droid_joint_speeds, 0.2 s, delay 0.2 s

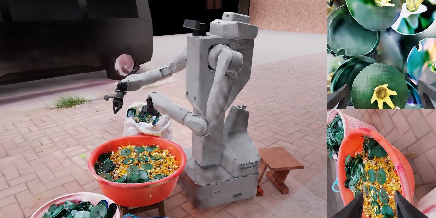R joints -18 -57 30 98 -129 -41 -30, 593 -267 367, 42 59 -69, -17 -70 -70, 39. L joints 18 3 -59 -96 -46 31 75, 334 -280 286, -9 -52 -85, -88 44 -18, 89. Camera 934 1631 1078, -33 -88 -34, -94 35 0

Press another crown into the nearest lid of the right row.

[0.00, 0.00, 0.00, 0.00, 0.00, 0.00, 0.00, 0.56, 0.33, 0.21, 0.10, 0.07, 0.63, -0.51, 0.38, 0.00]
